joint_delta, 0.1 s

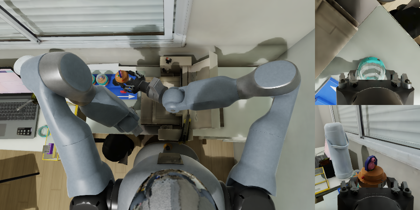R joints -144 -71 85 109 97 20 24, 462 220 206, 46 83 -31, 86 -51 -9, 64. L joints 120 80 -43 -130 -38 39 7, 318 235 13, 26 23 -94, -66 75 0, 64. Camera 145 9 1002, 22 5 -97, 1 -100 -5

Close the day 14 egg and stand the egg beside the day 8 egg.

R500500500500500500500459 L469499499487499485515459
